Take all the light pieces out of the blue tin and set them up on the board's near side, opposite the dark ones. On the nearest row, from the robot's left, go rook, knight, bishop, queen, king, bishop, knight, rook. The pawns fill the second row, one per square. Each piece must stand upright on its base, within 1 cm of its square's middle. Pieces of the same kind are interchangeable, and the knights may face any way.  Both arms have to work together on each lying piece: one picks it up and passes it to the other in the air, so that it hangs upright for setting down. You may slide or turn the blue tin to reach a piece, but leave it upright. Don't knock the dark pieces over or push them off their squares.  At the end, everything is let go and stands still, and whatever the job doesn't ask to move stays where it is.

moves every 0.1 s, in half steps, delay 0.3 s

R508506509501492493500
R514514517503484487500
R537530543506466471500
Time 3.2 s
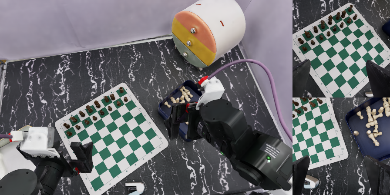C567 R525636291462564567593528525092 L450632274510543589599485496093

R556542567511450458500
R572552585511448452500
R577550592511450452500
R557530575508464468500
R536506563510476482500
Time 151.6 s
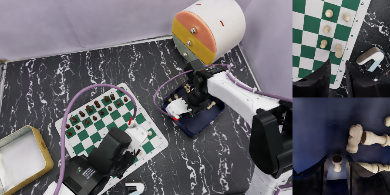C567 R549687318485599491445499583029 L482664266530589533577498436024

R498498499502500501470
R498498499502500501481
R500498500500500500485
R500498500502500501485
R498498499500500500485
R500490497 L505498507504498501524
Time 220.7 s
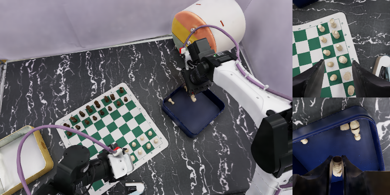C567 R544674329488596525596504529015 L488658268579546539536516408046

R429442429465580546490 L550430593545448477500
R431452423459578544490 L552418594548450472500
R433458421455576543490 L555406594549450468500
R441460423457568537490 L561406589548458467500
R447460428461560532490 L565412585544466466500
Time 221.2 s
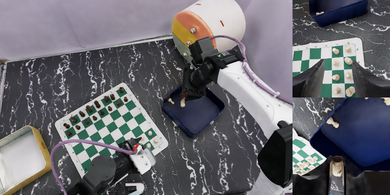C567 R533666320476596517595527483015 L500657277572534561554527421046

R462464443471542523490 L554436583533474473500
R473470454482526516490 L542458581524478481500
R484476469491512511490 L532470581517482486500
R492480475495506509490 L526478578515484489500
R495482481498502506490 L517482574512484492500
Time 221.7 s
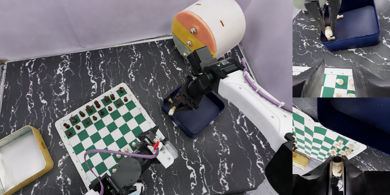C567 R524663309466594507576532444015 L514654286567517573565534432046

R496480483499500507490 L508484569511484493500
R496480486501498506490 L501478558511484493500
R497480485501498506490 L498472550512486492500
R496482486 L494468542512486492500
R497488487 L492466538512486492500
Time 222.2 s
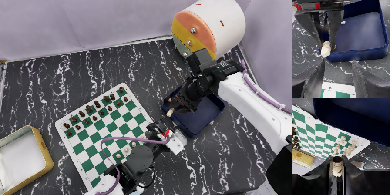C567 R523662307465594505573531439015 L521657295565515574567534434046

R498496493 L492464535512488492500
R500504497 L492464532512488492500
R501506498 L492464532511488493500
R501506498 L492466532511488493500
R503506500 L493466531511488493500
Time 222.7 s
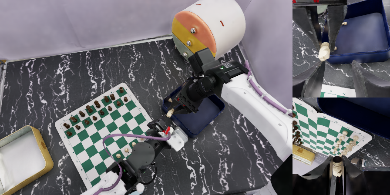C567 R523659306462592506573534440015 L521658296565514575568534435046

R503506500 L495472522508490494500
R502504501 L494490511504494498500
R500504503 L494506501
R500504503 L497510497
R500504503 L498510496
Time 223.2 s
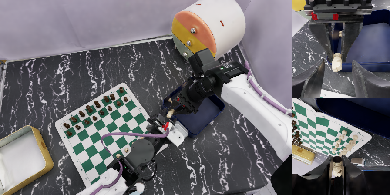C567 R523659305462593506573533440015 L521652300562508578572534439046

R500504503 L498510496
R500504503 L500510497
R500504503 L500510497
R500504503 L500510497
R500504503 L500508497
L500508497
L500508497
L498508496
L498508496
L498506496
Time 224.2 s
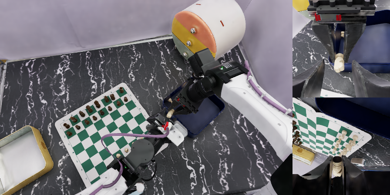C567 R523660305463593505573533440015 L521652301561507579572534440046

L500506497
L498504499
hold
hold
hold
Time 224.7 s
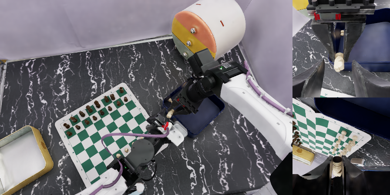C567 R523660305463593505573533440015 L520653301561508579572535440046

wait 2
L502494501
L500490503503500497500
L502490501503500497460
L502490501503500497460
L502490501503500497464
L503490503503500497487
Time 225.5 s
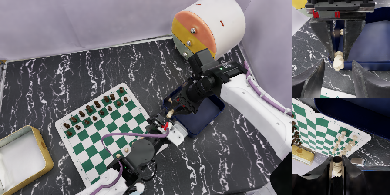C567 R523660305463593505573533440015 L520654300561509579572535440041

L502488504503500497486
L500490503503500497486
R500498500502500501518 L500490503
R500498500502500501518 L500490503
R500498500502500501517 L500490503
L500492503
L502494501
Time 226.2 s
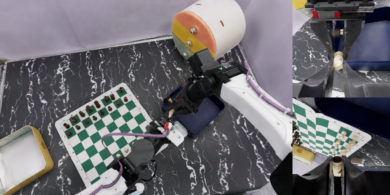C567 R523660305463593505573533440023 L520654300561509579572535440015

L502494501
L503496500
R506494499 L498492490
R513488503500498500500 L492488481
R519484508510484500500 L468498453486500507490
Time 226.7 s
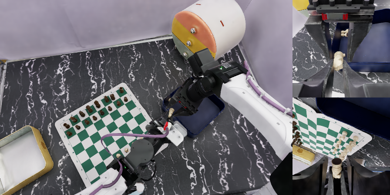C567 R523660306462592506573533440032 L520653301561508579572534440015

R523478513520472501500 L447508426475500515490
R517478532542452503500 L413526392450502526490
R509478549560438505500 L389550370430504535490
R501482555573428506490 L368576355414504546490
R497486557580426503490 L351600347404506554490
R498490550580426501492 L345608342399504554490
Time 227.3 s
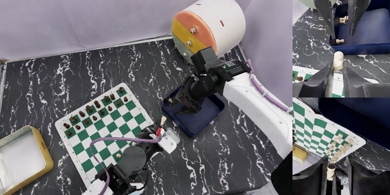C567 R525660307462592509580538453032 L512652292560520577570533437015

R498490547581426496500 L343604335397502553490
R493488549582428495500 L350588339401502548490
R492486548584430492500 L358562345409502545490
R489484548586432490500 L386542386431500534490
R489480551588432487500 L411534419451500525490
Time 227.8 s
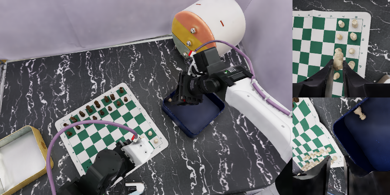C567 R526662315455585527589545507023 L487660272550564558564518426015

R487478554591436484500 L441548446466502516490
R484476554592436482500 L462558461477502509490
R482486547581450486500 L475564461480504509490
R481496542572462491500 L481568456480506509490
R484518529549474497500 L490546468485506506490
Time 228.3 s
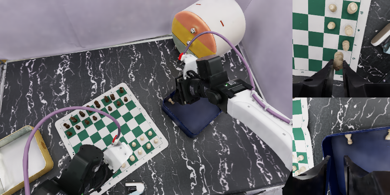C567 R528665321448574542580524555023 L469667260535586537567505426015

R486536517531484500500 L495526478490504502490
R487536510518490500500 L498514483492504501490
R490542502507494501500 L497512482492504501490
R491536498 L497514479490504502490
R490522500 L497514479490504502490
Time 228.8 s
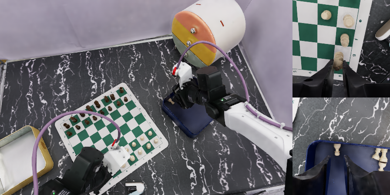C567 R528671325444565551568501573023 L466674257533589532566503425015

R490508502 L495514481490504502490
R490504502 L495512481490502502490
R490506500 L494508485493502502490
R490508500 L496504489
R491508498 L497502495
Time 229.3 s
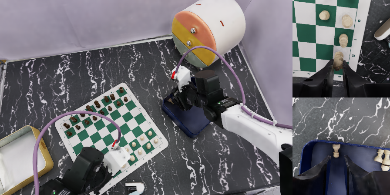C567 R528676325444565551567500574023 L466675256533589531565502424015

R494508498
R498504499
hold
hold
hold
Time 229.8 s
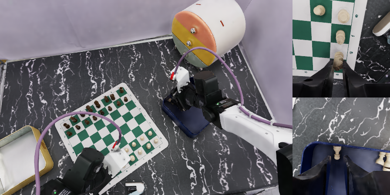C567 R527677325443564552567500574023 L466676254533590528565500424015

hold
R498504496486504486500 L502504504
R498506493473510470500 L503510505504500498490
R499504494474510471500 L500516503503500500490
R505500497482510478500 L498522499500500500490
R519512492487510487500 L502512504
R521518497490510490500 L504506508
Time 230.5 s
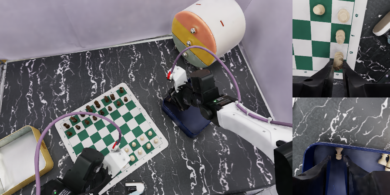C567 R524676325447570547566499575023 L465678253532591527565500424014

R516518503495508493500 L504500511
R514520501494508495500 L504500511
R514514501495508496500 L505500509
R513510503495508496500 L506500508
R513504503498506496500 L506502508
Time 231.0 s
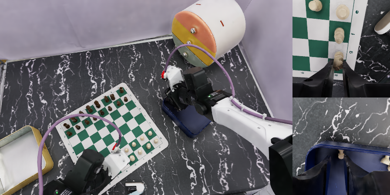C567 R525679324451575545567500574023 L465679253532591526565500424014

R512504502498506496500 L505506507504500498490
R513502503498506496500 L503510503
R513502503498508496500 L501512498
R510506503500506497500 L501508498
R505510504
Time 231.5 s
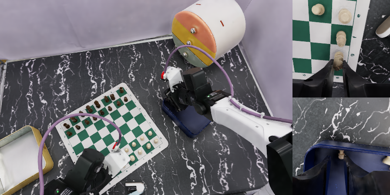C567 R525680323451576544567500574023 L465680254533590528565500424014

R502520504
R501530506502502501500
R502530501499502502500
R504528498
R500512500
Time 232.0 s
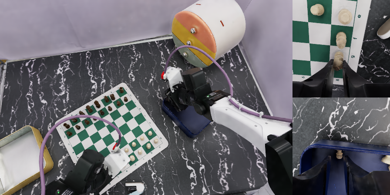C567 R526682324453576545568499573023 L465681254533590529565501424014

R497504503
R498498506
R499498504
hold
hold
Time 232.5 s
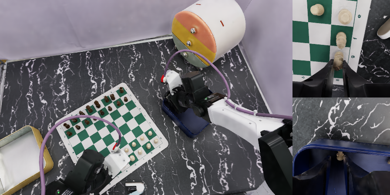C567 R527686323454577544568499573023 L465681254533590529565501424014

hold
hold
hold
hold
R500500500500500500477 L497500500499500502514
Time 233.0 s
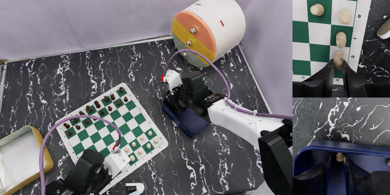C567 R526686323453577545568499573023 L465681254533590529565501424014

R500500500498500499477 L497500500499500502514
R500500500498500499486 L500500500499500502513
R500500500498500499490
R500500500500500500490
R500500500500500500490
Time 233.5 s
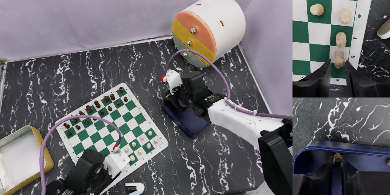C567 R526686323453576545569499573010 L465681254533590528565500424024

hold
R501494498498500499490 L497486500499498502500
R503488497497500497490 L497476497496498502500
R507472495 L495446496495500503500
R508456494 L498420496495500503500
R517446488 L505414509501500498500
R525438485503500503490 L510420516509500495500
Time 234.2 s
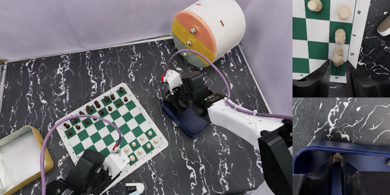C567 R526686323454577544569500573010 L464681253531591526565500424025

R526446488509500505490 L505450509507500495500
R524464486513500506490 L503472503
R514498483509496505490 L500482500
R505520488507496504490 L503482503
R498514499507494504490 L505482504505500497500
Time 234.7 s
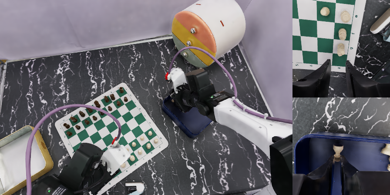C567 R530681321455578544571501571010 L466669255532591527565500424025

R496510502507494504490 L505482507505500497500
R497506503506494502490 L505482507505500497500
R497506500504496501490 L505486507
R497502500504496501520 L503492503
R496500502504496501520
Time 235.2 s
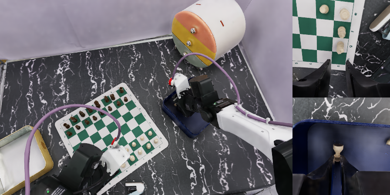C567 R532685318455577544571501571010 L466668255532591527565500424025

R497500500503496500518
hold
hold
hold
hold
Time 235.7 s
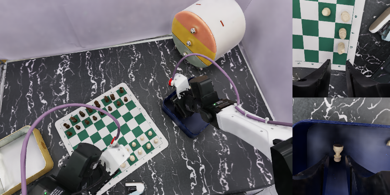C567 R532685319455577545571500571029 L466667256532590528565501424025

R499490494
R502482491496498499500
R504466483486498491500
R505448475477500484500
R487434503481500482500
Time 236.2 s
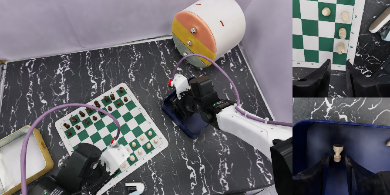C567 R532685319454577545570500572029 L466667256532590528565500424025

R473432530487502479500
R473462527490500481500
R480498512488500483500
R500516490486502486500
R506508489490504490500
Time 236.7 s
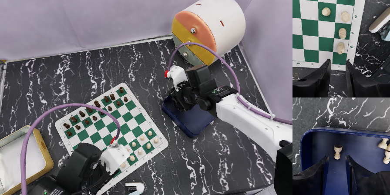C567 R529676322458582540569500573029 L466667256532590528565500424025

R501490498498504493500
R498482506
R496482505
R496482505
R495486503
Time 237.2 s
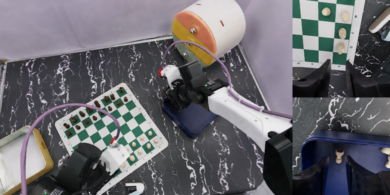C567 R529679322462586534568501573029 L466667256532590528565500424025

R497492500
R501496498
hold
hold
hold
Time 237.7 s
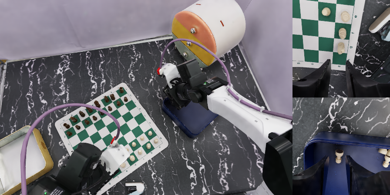C567 R528677322464586535568499573029 L466667256532590528565500424025

hold
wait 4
R502504507502508501500
R504510511503516503500
R504518508502518501500
R506528502500518500500
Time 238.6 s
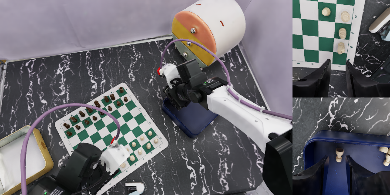C567 R528677322464587535569500572029 L466667256532590528565500424025

R508530496498512499500
R508532491497508497500
R506530489495504496500
R505528488
R505526488
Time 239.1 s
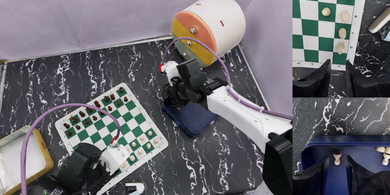C567 R528677324466585539575499566029 L466667256532590528565500424025

R505526488
R502530491
R499530494497500500500
R497532500
R496530505503500503500
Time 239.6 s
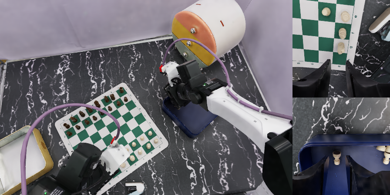C567 R529679323467586539576499565029 L466667256532590528565500424025

R497526503502498501500
R501526498
R500516497
R498508499
hold
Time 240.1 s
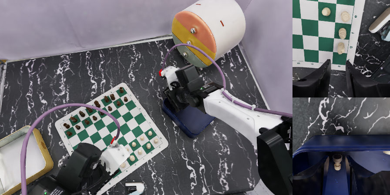C567 R529685323468587538576500565029 L466667256532590528565500424025

hold
hold
hold
hold
R501504498498500499470
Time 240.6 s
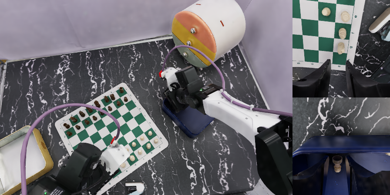C567 R529686323468586539576499565029 L466667256532590528565500424025

R501502498498500499470
R501502498498500499481
R501500498498500499486
R501500498498500499486
R501500498498500499486
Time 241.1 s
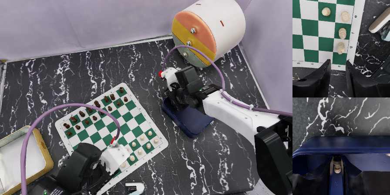C567 R529686323468586539576499565014 L466667256532590528565500424025

R501494498 L508498509504494501523
R501488496496500499490 L516494518509488502523
R504462493493500496490 L537480540520474504517
R507438488488500495490 L555468566530462504500
R504408483483504499490 L575454585542456503500
R502388476477510502490 L586446597548452501500
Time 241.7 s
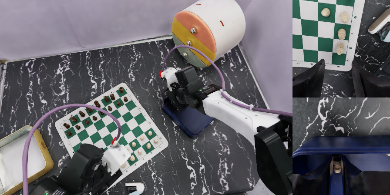C567 R529686322468587538576500565014 L467667256531590530566502425045

R495394459463524511490 L589444596551452501500
R489404444446536518490 L588444595550452499500
R483424432431548521490 L588442595551454498500
R481446425419554519490 L586442591552456496500
R485468423412558513490 L587440589553458495500
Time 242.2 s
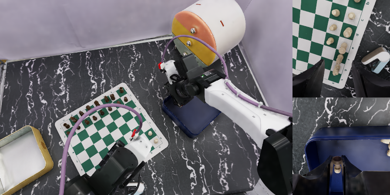C567 R528672320470591527580509559014 L485660266521582554578519441046

R489476421408560508490 L587438587553460495500
R488468423409560503490 L585436588555462493500
R484458428412560503490 L584436587556464494500
R485458439422554501490 L585442583552468491500
R485462449429548499490 L590448579549472488500
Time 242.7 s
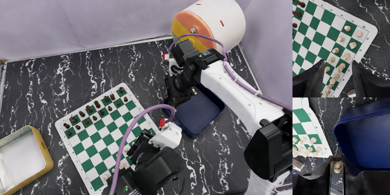C567 R523666312467595500591531528014 L502653278511567574586530459046

R492470465447534498490 L570468578540478486500
R495476481464524499490 L550484577533484488500
R501476486479516501490 L521506572524488493500
R503474490486512501490 L506520572517492496500
R505474494489508504490 L491522568511490499500
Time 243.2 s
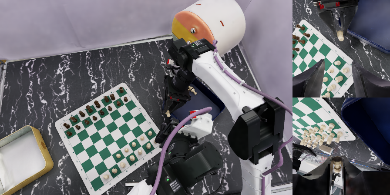C567 R518664306466590473594533492014 L521647290506546589592533477046

R504474495492508504490 L482526560507490501500
R504476495492506504490 L484522541506492502500
R507480495492506504490 L489518530503496503500
R505482497495506503490 L494512521
R505488497496504502490 L494512516
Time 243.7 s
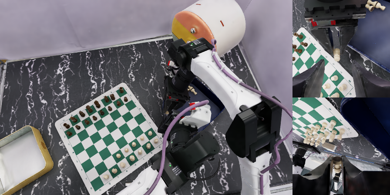C567 R518664305465589472594533489014 L521652299503542591593533482046

R503492497 L493512515
R498494496 L494514513
R498496499 L493512512
R499496502 L495508509
L497502503
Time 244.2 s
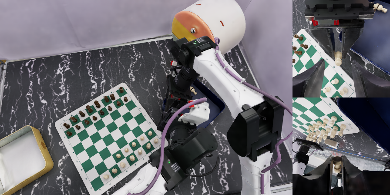C567 R519662305464588469593533485014 L521652301503541591593533482046

hold
hold
hold
hold
L498498499502498501460
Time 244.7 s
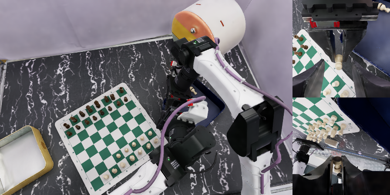C567 R519661305464588469593533484014 L520654302502541591592534483046

L498500499502498501460
L498500499502498501464
L498500499500498500491
L498500499500498500491
L498500499500498500491
